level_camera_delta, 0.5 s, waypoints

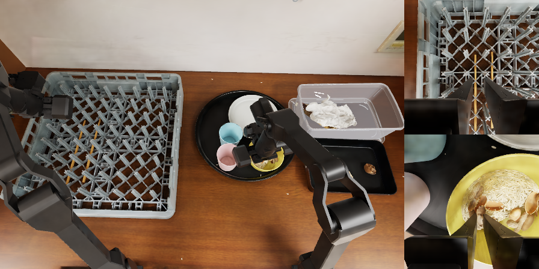R 180 767 287, -4 100 -2, 96 4 28, 6. L -438 605 376, 0 92 38, 100 1 -3, 13. Camera 805, -1 90 44, 100 1 0

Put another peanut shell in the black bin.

R500370498502500500496 L500500500500500500500
